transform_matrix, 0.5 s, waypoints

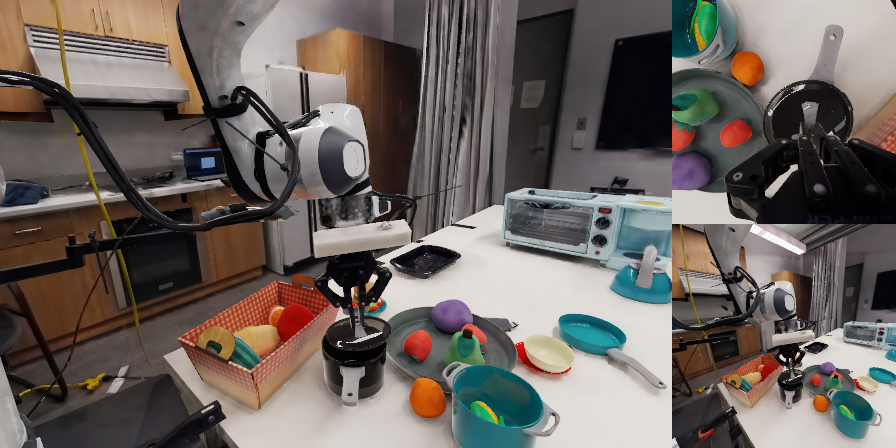R 456 57 125, 1 -11 -99, -83 55 -7, 12. Camera 117 -318 433, 60 75 -26, 78 -63 -3
matrix: -0.554 -0.833 0.009 0.456 -0.828 0.550 -0.106 0.057 0.083 -0.066 -0.994 0.125; gripper: 0.012

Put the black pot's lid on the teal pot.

matrix: -0.544 -0.839 0.000 0.499 -0.838 0.544 -0.036 -0.096 0.030 -0.019 -0.999 0.165; gripper: 0.000
